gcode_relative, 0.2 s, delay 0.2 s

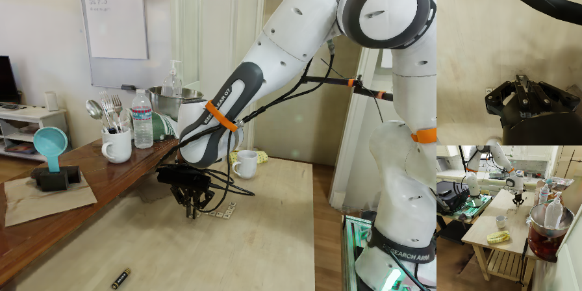R 530 49 27, 1 1 -100, 99 11 1, 17. Camera 209 639 517, 36 -86 -37, -92 -40 4

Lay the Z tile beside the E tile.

G91 G1 X0.3 Y-0.5 Z-2.8 A0.0 B0.0 C0.0 S6.8
